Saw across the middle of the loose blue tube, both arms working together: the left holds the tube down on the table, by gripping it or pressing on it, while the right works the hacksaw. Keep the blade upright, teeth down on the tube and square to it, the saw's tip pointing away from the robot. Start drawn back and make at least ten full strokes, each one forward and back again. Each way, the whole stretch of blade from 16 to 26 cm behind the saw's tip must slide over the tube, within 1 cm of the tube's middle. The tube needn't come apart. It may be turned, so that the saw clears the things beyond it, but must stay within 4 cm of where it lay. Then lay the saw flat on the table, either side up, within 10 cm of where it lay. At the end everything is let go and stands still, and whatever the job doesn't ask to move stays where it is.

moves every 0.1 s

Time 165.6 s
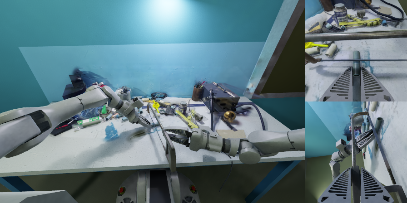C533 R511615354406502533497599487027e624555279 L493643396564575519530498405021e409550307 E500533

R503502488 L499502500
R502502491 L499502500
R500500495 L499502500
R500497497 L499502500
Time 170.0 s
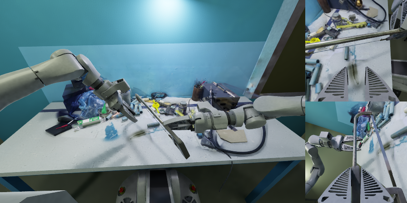C533 R512601351403521508523594526025e627540283 L474609375553584514529498404052e390530292 E500533

R499495507509493495490 L489470477500501504500
R499497504506496496490 L493480486e493480492
R498497504506496496490 L493480485500500502500e493480490
R499500504508495495490 L491474481501500502500
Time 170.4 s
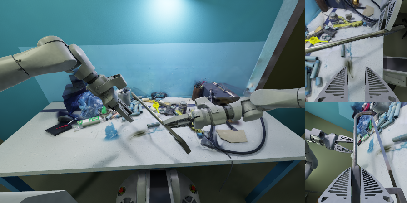C533 R511601352404527503526589537025e625538286 L471602367550586513529498404052e387524288 E500533

R498499506509494494490 L490471475500500503500
R498497505506496496490 L493482484
R498498506508494495490 L495483487
R499504506511491492490 L495482482
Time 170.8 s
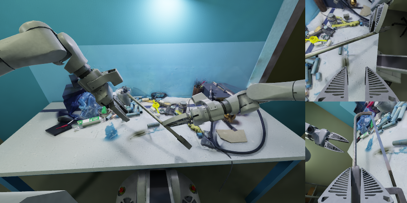C533 R511603353406535498529582549025e624536290 L468595360547587513529498404052e384519283 E500533

R497504508513490491490 L496487487e495486487
R496505509514490491490 L498495495e498489494
R497507509514490491490 L500493503
R497508509514490491490 L501496502
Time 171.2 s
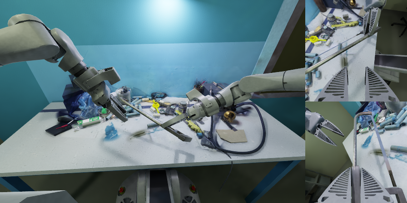C533 R511607355412548492531567567025e620533296 L467593358547587513529498404053e383516280 E500533

R496511509514490491490 L502498500
R496512509514490491490 L502498500
R497516509514490491490 L501498500
R496517509514490491490
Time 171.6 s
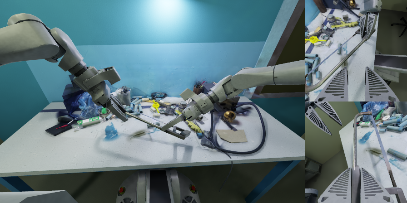C533 R510614357421560490527549583025e617531300 L467592358547587513529499404053e383516280 E500533

R496520507514490491490
R496522506514490491490 Le500493499
R497526505514490491490 Le500493499
R497527505514490491490 L499495504
